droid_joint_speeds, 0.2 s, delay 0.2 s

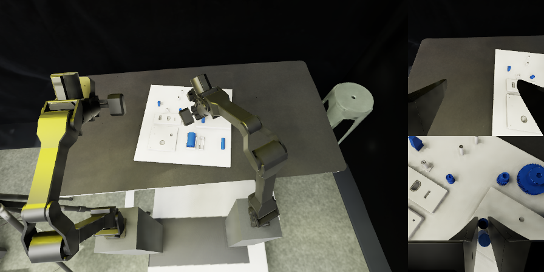R joints 24 106 75 -30 1 0, 414 -71 73, 46 19 -87, 40 -92 1, 9. L joints -1 70 73 -44 0 1, 352 246 265, 75 -1 -66, -2 -100 -1, 86. Camera -115 -49 865, 47 -3 -88, -8 -100 0

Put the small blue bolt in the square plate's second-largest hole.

[0.11, 0.01, 0.04, -0.06, 0.00, -0.01, 1.00, 0.00, 0.00, 0.00, 0.00, 0.00, 0.00, 0.00]
